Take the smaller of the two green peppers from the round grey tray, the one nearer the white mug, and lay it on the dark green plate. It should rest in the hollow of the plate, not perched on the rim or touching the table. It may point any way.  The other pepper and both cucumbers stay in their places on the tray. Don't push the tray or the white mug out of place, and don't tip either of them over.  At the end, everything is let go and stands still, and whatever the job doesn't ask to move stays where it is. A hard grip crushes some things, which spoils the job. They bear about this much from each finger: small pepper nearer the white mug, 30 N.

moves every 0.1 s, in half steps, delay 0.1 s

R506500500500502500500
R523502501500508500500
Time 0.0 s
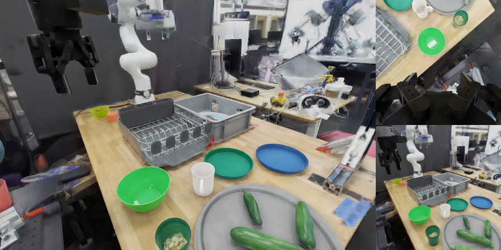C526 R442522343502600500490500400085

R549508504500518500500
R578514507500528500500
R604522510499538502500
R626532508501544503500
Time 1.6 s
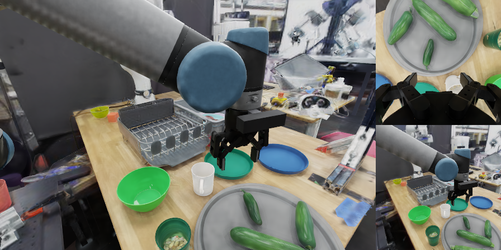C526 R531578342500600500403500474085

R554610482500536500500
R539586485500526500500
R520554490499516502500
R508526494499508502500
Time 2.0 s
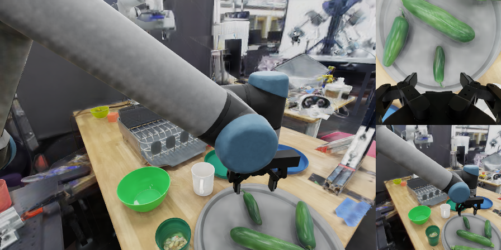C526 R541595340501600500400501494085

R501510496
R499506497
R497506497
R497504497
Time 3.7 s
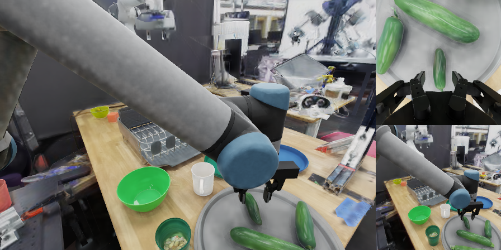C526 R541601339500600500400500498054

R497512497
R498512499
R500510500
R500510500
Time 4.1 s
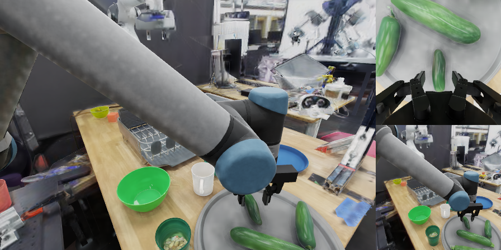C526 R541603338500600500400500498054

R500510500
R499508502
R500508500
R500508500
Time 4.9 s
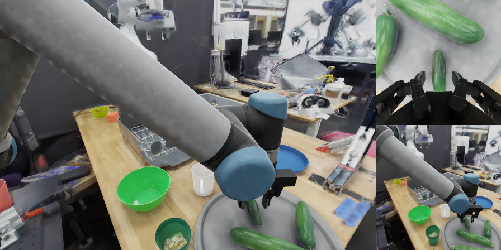C526 R541606338500600500400500499054

R499506502
R499508502
R499508502
R499508502
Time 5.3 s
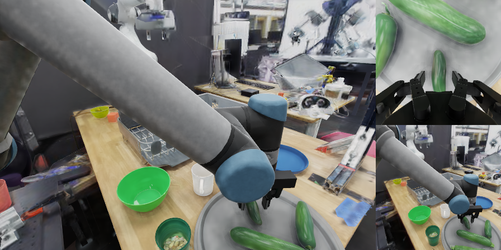C526 R541607338500600500400500499054

R499506502
R499506502
R499504502
hold
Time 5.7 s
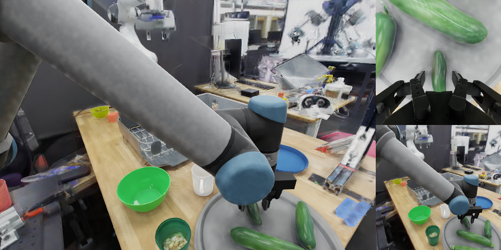C526 R541608338500600500400500499054

hold
hold
R499500502500500500472
R499500502500500500472
R499500502500500500473
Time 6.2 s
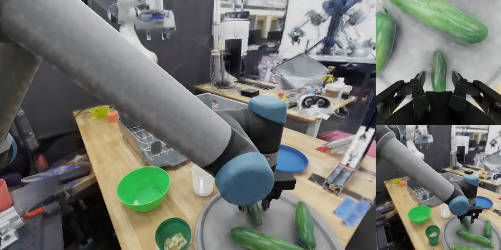C526 R541608338500600500400500499054

R500500500500500500488
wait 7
R499488504
R498476506
R499466508
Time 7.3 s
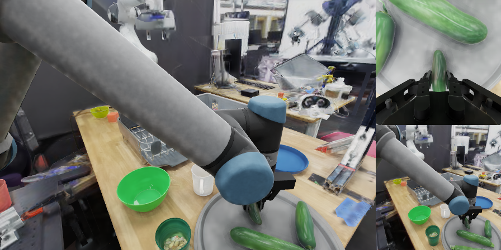C526 R541608338500600500400500499027

R501462509
R503460509
R505458510
R506458508
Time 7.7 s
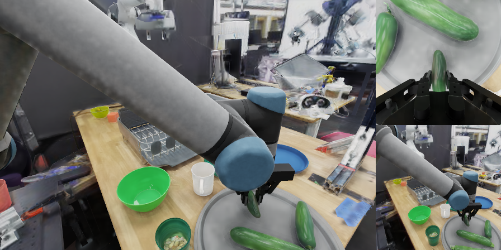C526 R540603340499600500400499499027

R505456510
R504464508
R507476504
R506486502
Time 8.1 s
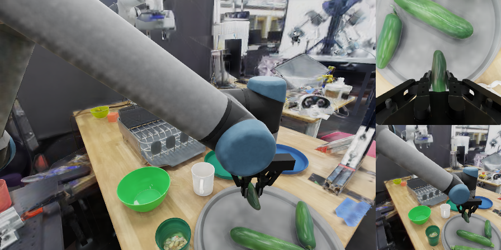C526 R539598341499600500400499499027

R506488502
R504490501
R504490499
R504492501
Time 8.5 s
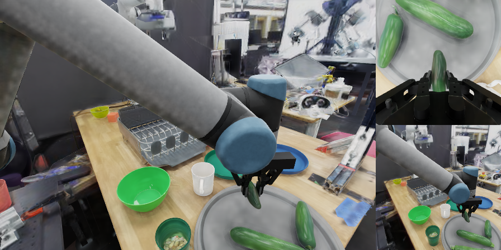C526 R540597341499600500400499499027

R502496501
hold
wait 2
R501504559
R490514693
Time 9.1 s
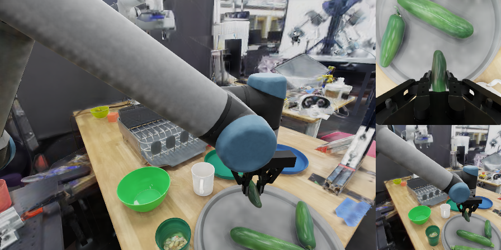C526 R540596342500600500400500499027

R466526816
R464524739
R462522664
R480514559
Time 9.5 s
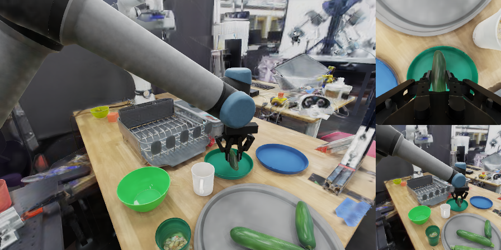C526 R536599383500600500400500499027

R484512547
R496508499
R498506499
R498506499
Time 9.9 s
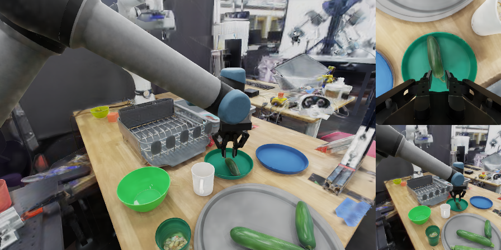C526 R534599390500600500400500499027

R498506499
R498504499
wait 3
R500502500500500500528
R500502500500500500528
R500502500500500500528
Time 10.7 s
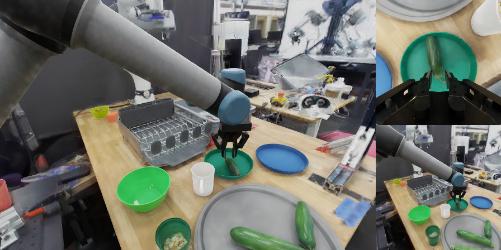C526 R534600390500600500400500499033

R500500500500500500515
hold
hold
hold
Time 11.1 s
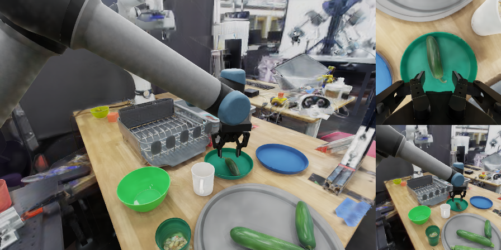C526 R534600390500600500400500499055

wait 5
R504500489500494500500
R507500479500488500500
R510500472500486500500
R511496474500486500500
R511494474500488500500
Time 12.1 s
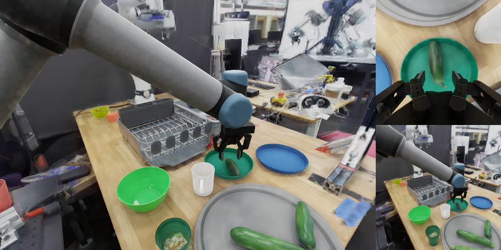C526 R535601387499600500400499492054

R511492479501488498500
R508492482501492498500
R505498491
R504504495
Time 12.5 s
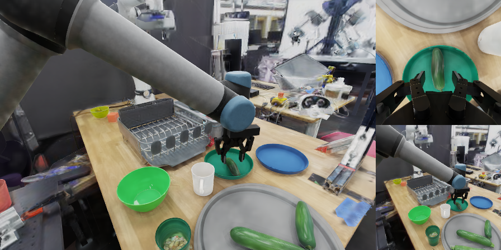C526 R536601383499600500401499485054

R503508499
R503510499
R501510498
R501510498
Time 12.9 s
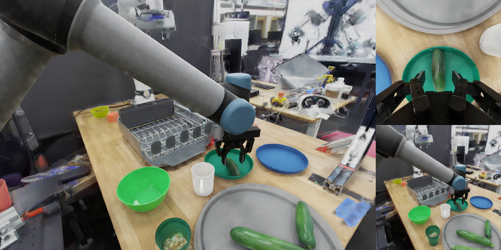C526 R536603383500600500401500485054

R501508498
R503510499
R501510498
R501508498
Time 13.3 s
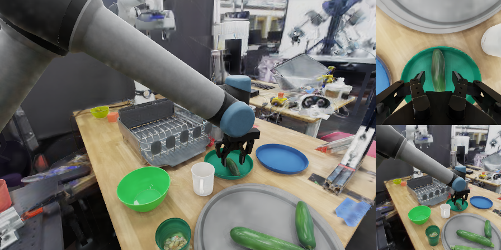C526 R536604383500600500401500485054

R501506498
R503506499
R503506499
R503506499
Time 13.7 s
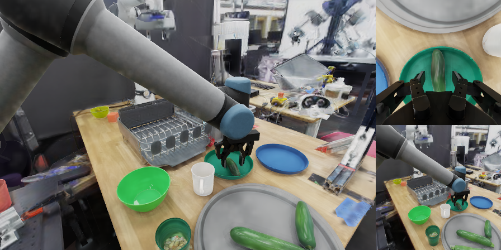C526 R536606383500600500401500485054

R503506499
R503506499
R503506499
R501506498
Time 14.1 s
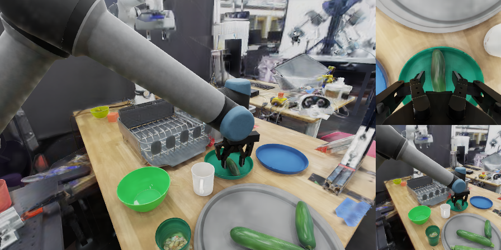C526 R536607383500600500401500485054

R501506498
R501506498
R503506499
hold
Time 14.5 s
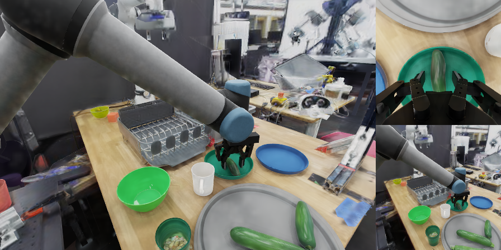C526 R536608383500600500401500485054

hold
hold
hold
R502498501500500500472
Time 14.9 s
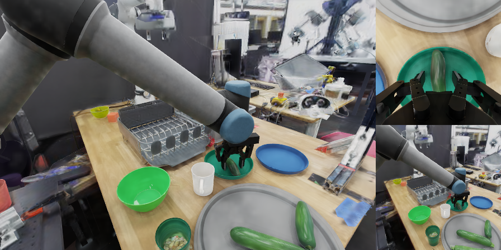C526 R536608383500600500401500485054

R502498501500500500472
R500498500500500500472
R500500500500500500487
hold
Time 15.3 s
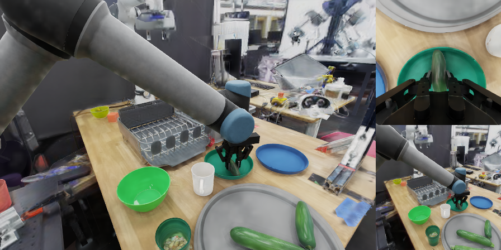C526 R536608383500600500401500485026

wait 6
R499488502
R498476506
R497470508
R500480506
R501488504
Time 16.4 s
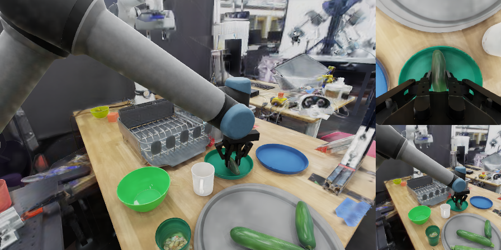C526 R536605383499600500401499485026

R501492503
R501494503
R501494503
R501494504
R501496503
hold
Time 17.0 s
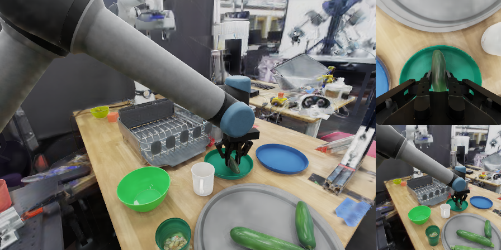C526 R536604384500600500401499485026

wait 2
R497498508
R495500515
R494502519
R494502517
R495506515
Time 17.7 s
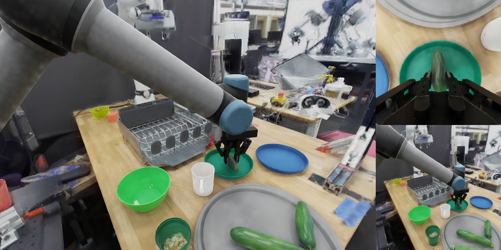C526 R535604386500600500401500485026

R495508515
R494510513
R492510510
R492510510
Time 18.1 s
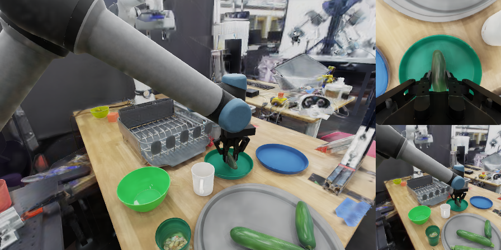C526 R535604388500600500401500485026

R493510508
R495510509
R496512507
R494512506
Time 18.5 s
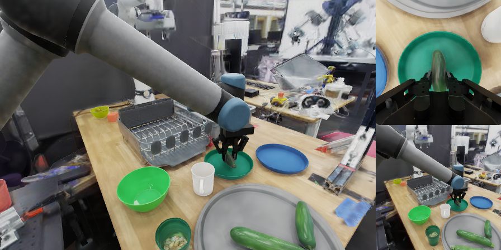C526 R534604390501600500401501485026

R494512504
R495512503
R496514501
R496514499
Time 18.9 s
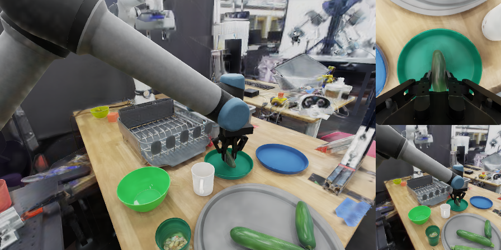C526 R534604391501600500401501485026

R496516499
R496518499
R496518499
R496518499
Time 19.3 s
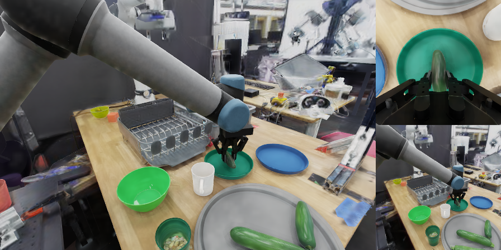C526 R534605391500600500401501485026

R496516499
R494518498
R494518498
R494516498
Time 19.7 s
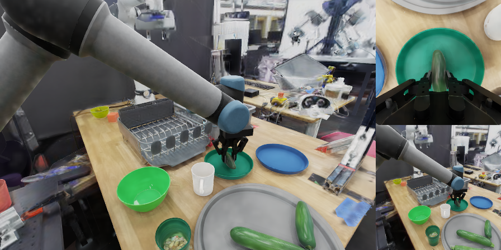C526 R534606391501600500401501485026

R496514499
R496512499
R496512499
R496508499
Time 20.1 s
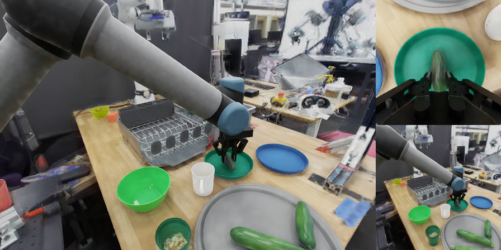C526 R534607391500600500401500485026

R496506499
hold
hold
hold
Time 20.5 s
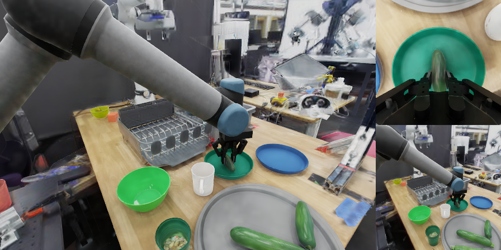C526 R534608391500600500401500485026

hold
R500500500500500500524
R500500500500500500524
R500500500500500500523
R500500500500500500511
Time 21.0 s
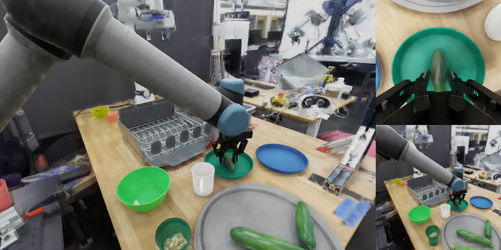C526 R534608391500600500401500485045

hold
hold
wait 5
R500488500500500500520
R500476500500500500520
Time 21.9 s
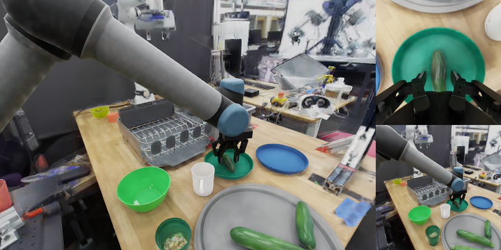C526 R534608391500600500401500485050

R500464500500500500520
R504460501501500498508
R504458501
R506456502501500498515
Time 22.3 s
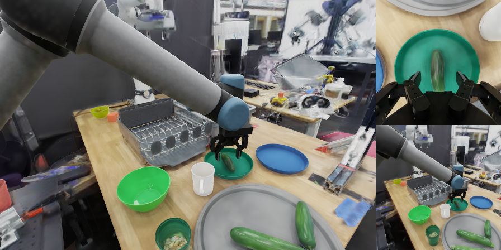C526 R533604390499600500401499485070

R504454501500500500515
R506454502501500498514
R504454501
R506454502
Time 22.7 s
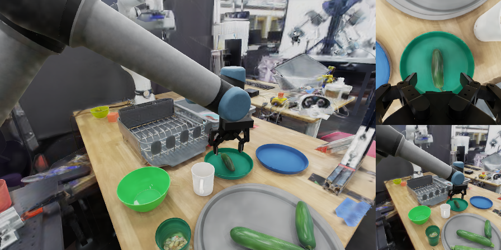C526 R533598390499600500401499485085

R504454501
R504458501
R504470501
R504480501
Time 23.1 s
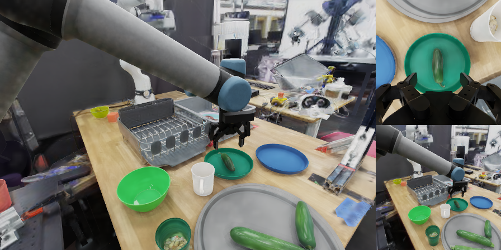C526 R533592390499600500401499485085

R506486502
R504488501
R504488501
R504490501
R502492501
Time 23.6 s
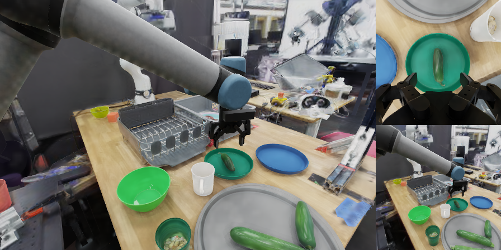C526 R533591391500600500401500485085

R502494501
hold
hold
hold
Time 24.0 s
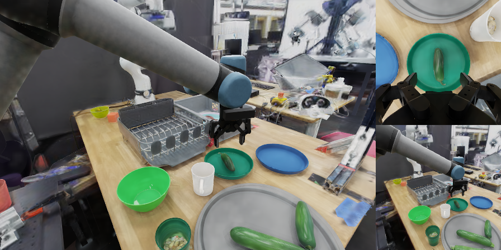C526 R534590391500600500401500485085

hold
hold
hold
hold
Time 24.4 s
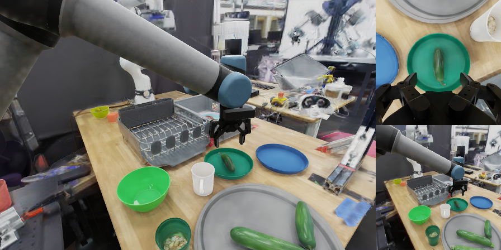C526 R534590391500600500401500485085

hold
hold
hold
hold
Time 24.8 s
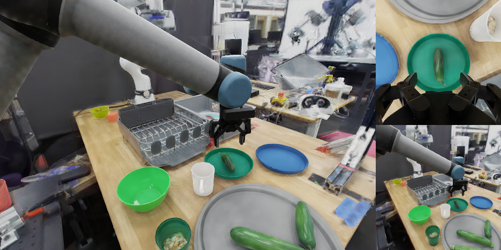C526 R534590391500600500401500485085

hold
hold
hold
hold
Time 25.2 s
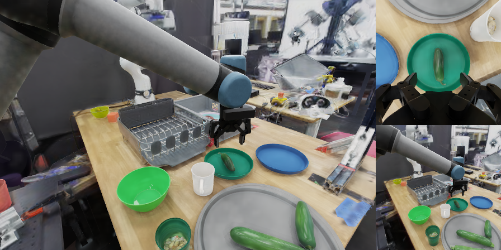C526 R534590391500600500401500485085

done
